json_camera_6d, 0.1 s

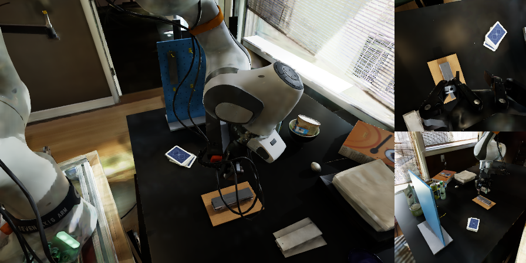R 75 104 644, -26 59 76, -2 -79 61, 62. Camera 626, -2 -76 -65
{"arm": {"position": [0.075, 0.104, 0.644], "rotation": [-0.965, -0.141, -0.221, -0.024, -0.792, 0.610], "gripper": 0.062}}

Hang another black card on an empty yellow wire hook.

{"arm": {"position": [0.080, 0.145, 0.641], "rotation": [-0.974, 0.041, -0.222, -0.182, -0.722, 0.667], "gripper": 0.062}}
